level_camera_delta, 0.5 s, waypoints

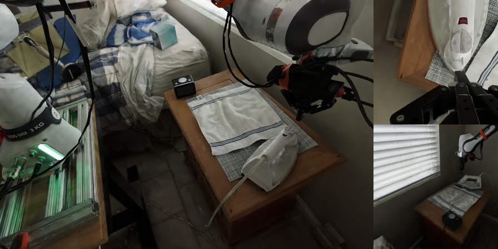R 266 414 366, 5 100 -6, -66 8 74, 0. Camera 832, -11 73 67, 99 15 0

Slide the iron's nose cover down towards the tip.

R511558515509498507500
